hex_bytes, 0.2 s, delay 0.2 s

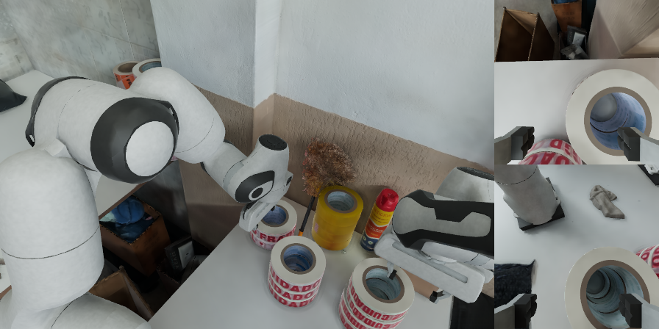R 363 654 350, -17 96 -23, -80 0 60, 77. L 51 735 609, -4 100 3, 60 0 80, 78. Camera 873, 0 66 75, 100 0 0

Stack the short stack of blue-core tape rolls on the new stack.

8008008008008008000007F5800957800800800011
